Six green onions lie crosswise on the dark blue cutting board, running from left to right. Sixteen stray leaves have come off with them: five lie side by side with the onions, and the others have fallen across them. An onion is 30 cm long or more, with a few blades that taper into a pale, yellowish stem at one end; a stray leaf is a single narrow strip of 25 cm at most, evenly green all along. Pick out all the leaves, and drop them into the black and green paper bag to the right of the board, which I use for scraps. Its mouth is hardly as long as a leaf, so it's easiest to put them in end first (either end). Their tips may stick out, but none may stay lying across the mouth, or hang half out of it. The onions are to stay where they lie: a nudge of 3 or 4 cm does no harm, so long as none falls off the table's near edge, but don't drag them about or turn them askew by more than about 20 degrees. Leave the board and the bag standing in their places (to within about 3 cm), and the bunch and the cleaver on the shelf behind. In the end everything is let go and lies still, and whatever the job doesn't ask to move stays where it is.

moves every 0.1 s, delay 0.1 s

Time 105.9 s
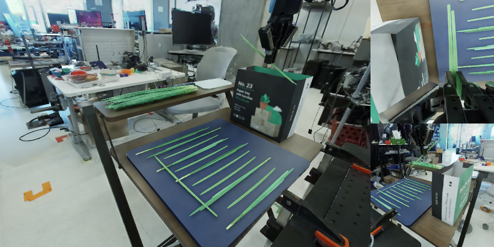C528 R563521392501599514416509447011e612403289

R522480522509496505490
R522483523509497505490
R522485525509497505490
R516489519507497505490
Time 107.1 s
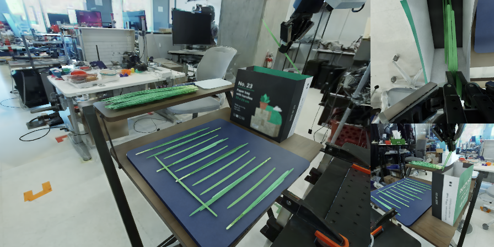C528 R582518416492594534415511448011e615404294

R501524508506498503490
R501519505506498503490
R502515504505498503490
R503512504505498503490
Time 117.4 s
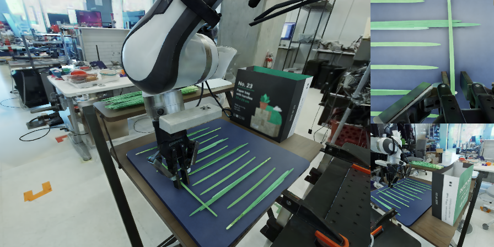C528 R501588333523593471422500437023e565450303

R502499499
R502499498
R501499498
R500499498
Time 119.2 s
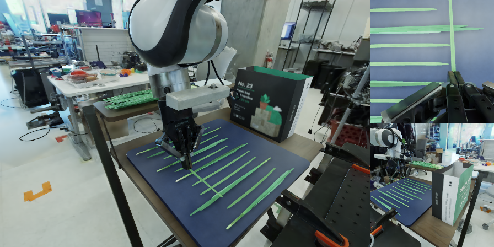C528 R505575339522594475422502438005e569440301

R539435533508500506495
R539441533509499507495
R537447532510499508495
R536451532510499508495
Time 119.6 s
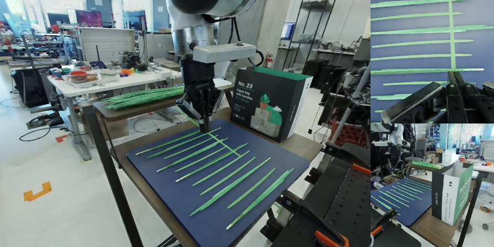C528 R515556350519597482420504440005e580424298

R536453532510498508495
R535454533510498507495
R534456534510498507495
R533457535510498508495
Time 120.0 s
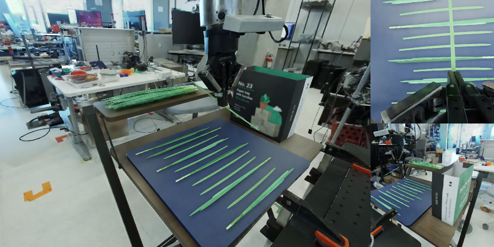C528 R526543360514599492420506441005e590414295

R533459536510498508495
R533460536511498508495
R533462536511498507495
R532463536511498507495
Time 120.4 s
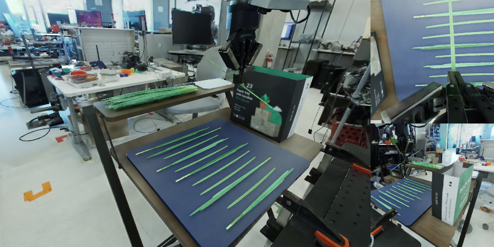C528 R536531371508600501419507442005e599407291

R531465536510498507495
R531467537510498507495
R531469537510498506495
R530471537510498506495
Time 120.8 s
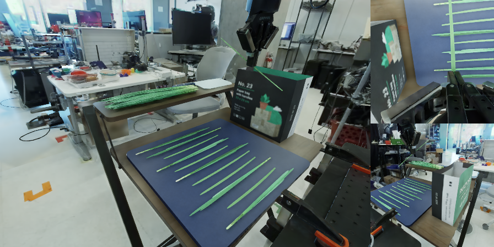C528 R546522381503599510418508444005e607403288

R521478528508498505495
R521480528508498504495
R522480530508498504495
R517484526507497504495
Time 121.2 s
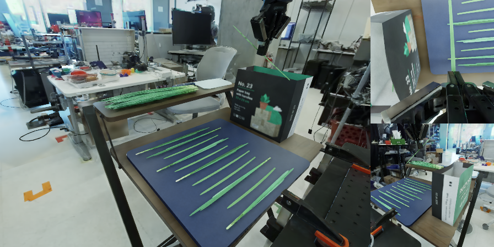C528 R554516389500599516417509445005e612402287

R521484530508497504495
R524483533508498504495
R519486527507498504495
R522487530507498504495
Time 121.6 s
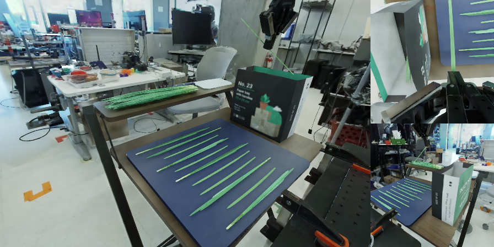C528 R561512397497597522416510446005e615401287

R523489532508498504495
R526492537508498505495
R529496540508498505495
R529505540508498505495
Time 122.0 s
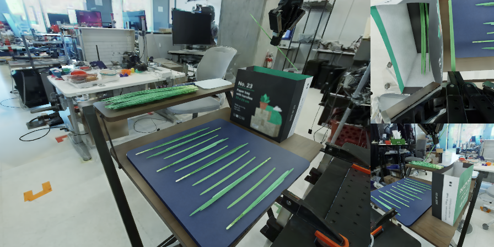C528 R569510405495596528416511447005e616401288

R528513541508498505495
R523525538508499505495
R517530534507499504495
R511527528506499503495
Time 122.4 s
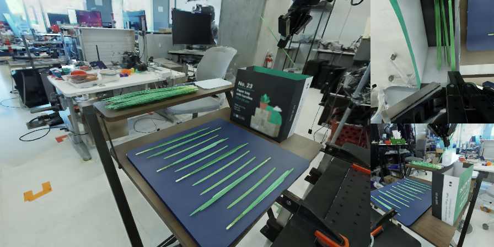C528 R578514413491594533415510448005e617402291

R505525523506498502495
R501521520506498502495
R500518518505498502495
R500514516505499502495
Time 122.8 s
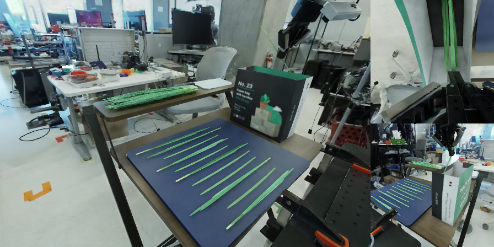C528 R581522417490593536415511448005e614405296

R501511515504499502495
R500509514504499502495
R500508513504498502495
R500508513504498502495
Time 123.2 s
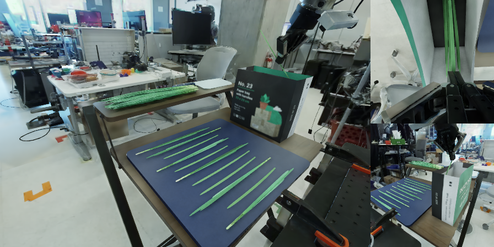C528 R582526418489592538415511448005e613406299

R500507512504499501495
R500506512504499501495
R500506512504499501495
R499504511504499501495
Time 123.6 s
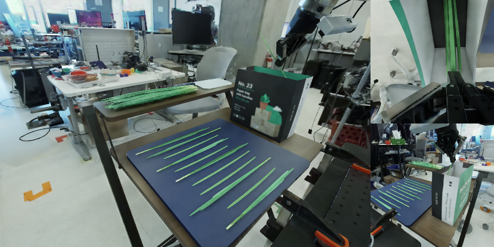C528 R582528418488592539415511448005e613407300

R500502511503499501495
R500501511503499501495
R499499511503499501495
R499499511503499501495
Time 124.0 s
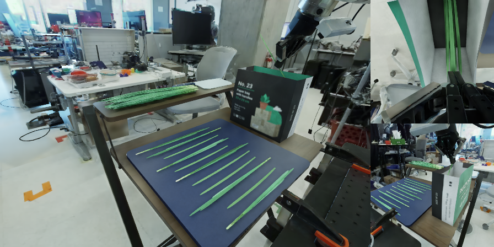C528 R582529418488591539415511448005e613408301

R499499511503499501495
R499500510
R500500509
R499500507
